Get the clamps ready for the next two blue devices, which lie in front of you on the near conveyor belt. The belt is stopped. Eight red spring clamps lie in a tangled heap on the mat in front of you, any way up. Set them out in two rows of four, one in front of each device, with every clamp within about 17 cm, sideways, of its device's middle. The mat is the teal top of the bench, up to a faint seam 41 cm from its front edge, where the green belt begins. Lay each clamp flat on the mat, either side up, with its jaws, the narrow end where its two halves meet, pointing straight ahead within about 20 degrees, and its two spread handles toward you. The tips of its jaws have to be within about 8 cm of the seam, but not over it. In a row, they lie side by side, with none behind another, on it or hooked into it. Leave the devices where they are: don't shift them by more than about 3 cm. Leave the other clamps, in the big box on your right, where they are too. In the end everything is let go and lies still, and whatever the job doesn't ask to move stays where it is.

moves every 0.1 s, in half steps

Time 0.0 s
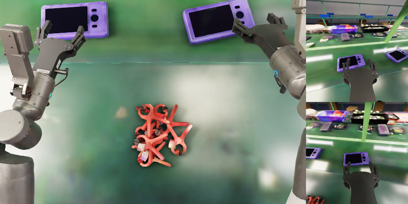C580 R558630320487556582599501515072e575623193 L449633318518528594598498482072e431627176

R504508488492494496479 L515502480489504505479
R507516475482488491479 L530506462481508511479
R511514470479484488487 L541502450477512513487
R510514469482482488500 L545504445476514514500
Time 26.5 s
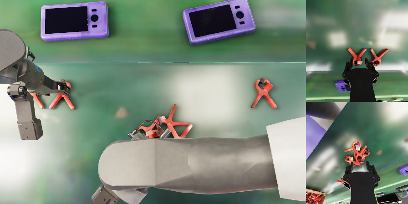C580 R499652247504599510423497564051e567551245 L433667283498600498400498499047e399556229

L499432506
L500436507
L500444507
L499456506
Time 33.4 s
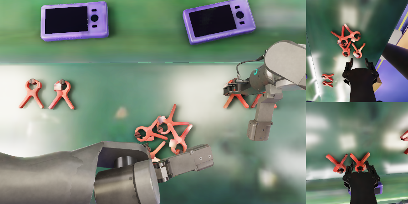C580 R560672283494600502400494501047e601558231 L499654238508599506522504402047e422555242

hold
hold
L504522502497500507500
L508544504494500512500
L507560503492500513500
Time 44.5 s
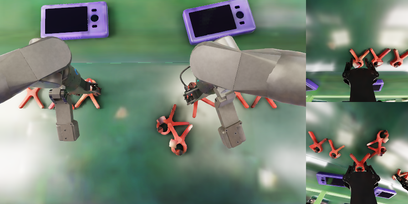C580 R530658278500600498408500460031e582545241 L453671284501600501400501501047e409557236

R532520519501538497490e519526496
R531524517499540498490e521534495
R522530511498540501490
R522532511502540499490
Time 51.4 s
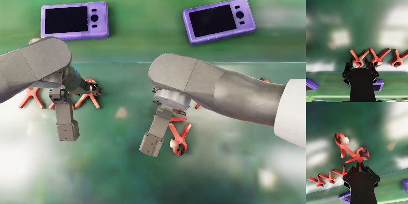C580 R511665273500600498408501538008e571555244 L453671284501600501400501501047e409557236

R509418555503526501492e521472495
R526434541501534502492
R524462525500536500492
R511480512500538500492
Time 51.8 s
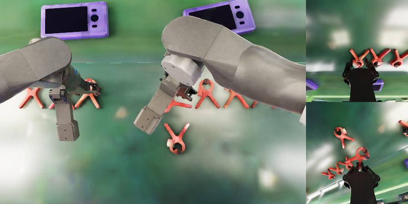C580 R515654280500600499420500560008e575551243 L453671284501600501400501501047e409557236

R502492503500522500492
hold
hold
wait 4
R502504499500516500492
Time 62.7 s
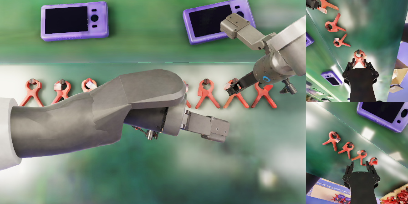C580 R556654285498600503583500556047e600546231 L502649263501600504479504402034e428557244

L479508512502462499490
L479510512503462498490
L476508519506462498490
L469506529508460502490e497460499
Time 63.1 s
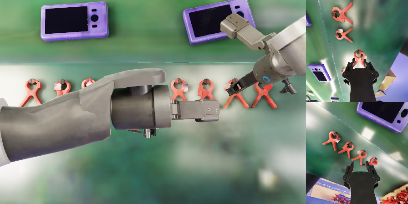C580 R556654285498600503583500556047e600546231 L499651264502600506508505400034e425557243

L469506529508462502490
L469506529507462500490
L473508521505462497490e478508493
L475508520505462497490e485496496
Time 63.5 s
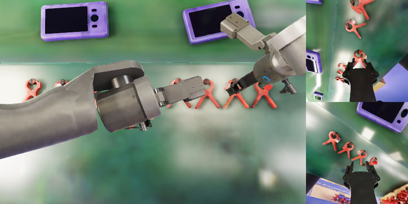C580 R556654285498600503583500556047e600546231 L494652269501599510535509407034e422556242

L473508521506462498490
L472506522506462498490
L473506521506462498490
L473506521507462495490e493476497
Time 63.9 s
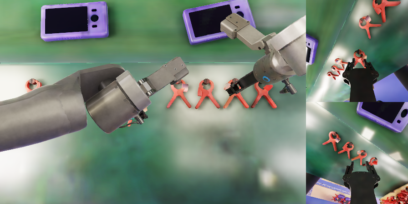C580 R556654285498600503583500556047e600546231 L489654272501599514561510421034e419555241

L473508521507462495490e491478497
L468506524508462497490
L472508519505462497490
L473510517504462495490
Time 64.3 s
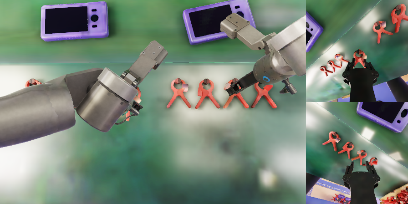C580 R556654285498600503583500556047e600546231 L484655277500598518581511442034e417554240

L473512517505462494490e473532489
L473514517505462494490e471542486
L481516511504462492490
L481518511504462492490
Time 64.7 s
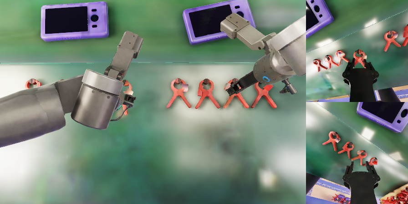C580 R556654285498600503583500556047e600546231 L479658280499597522594508467033e412560238

L481520511504464492490
L481524511504464492490e480552482
L482526512504462492490e481560479
L486540507502470492490
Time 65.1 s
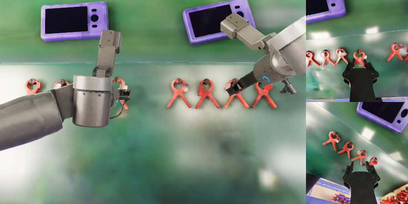C580 R556654285498600503583500556047e600546231 L475663283498597525600504492033e409568235

L484546509501480494490
L487540506501490497490
L491532504e498538487
L496518501500498500515e496534488
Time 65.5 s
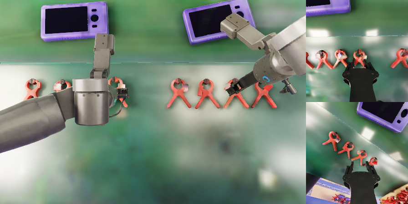C580 R556654285498600503583500556047e600546231 L473670285499596526600502499034e408574233

L499508496498498501515
L498500501500500500512
hold
L499482498
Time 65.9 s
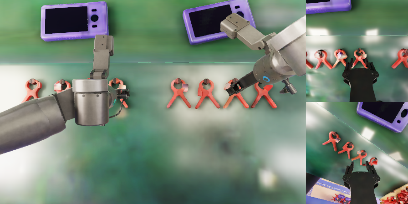C580 R556654285498600503583500556047e600546231 L473670284499597526600502499047e408576232

L499466496e489504491
L500438500510500500500e478498486
L503424498516500499500
L503428498520500498500
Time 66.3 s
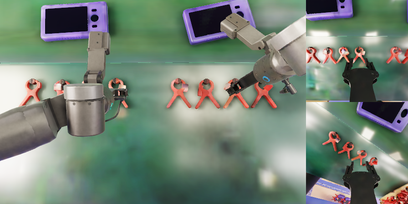C580 R556654285498600503583500556047e600546231 L473658283498594533600502500047e404574230

L501432504524500500500
L500462500513502501500
L503486501
hold
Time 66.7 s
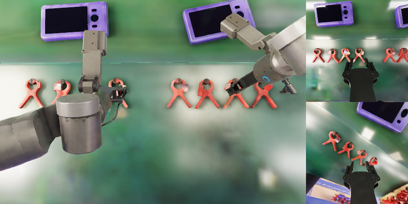C580 R556654285498600503583500556047e600546231 L473652284498592540600502499047e401572229

hold
hold
hold
hold
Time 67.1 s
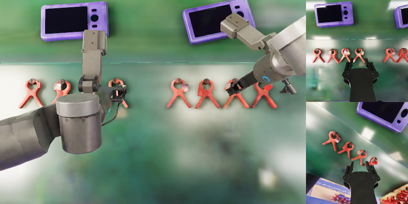C580 R556654285498600503583500556047e600546231 L473651284498591540600502499047e401572229

hold
hold
hold
hold
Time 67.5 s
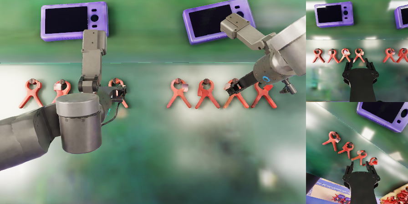C580 R556654285498600503583500556047e600546231 L473651284498591540600502499047e401572229

hold
hold
hold
hold
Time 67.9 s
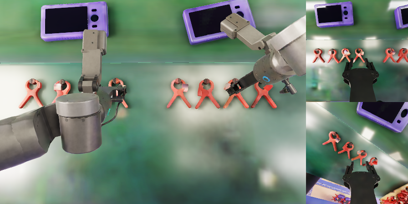C580 R556654285498600503583500556047e600546231 L473651284498591540600502499047e401572229

done
